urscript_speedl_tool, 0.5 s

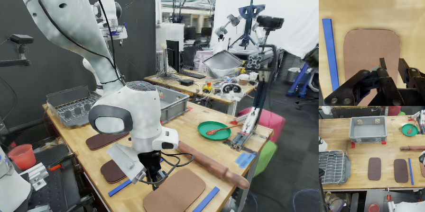R -44 455 360, 2 100 0, -65 1 76, 27. Camera 546, -2 43 90, 100 5 0

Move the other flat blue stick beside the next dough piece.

speedl(in_tool([-0.021, -0.115, -0.005, 0.00, 0.00, 0.00]), a=5)
rq_move(176)
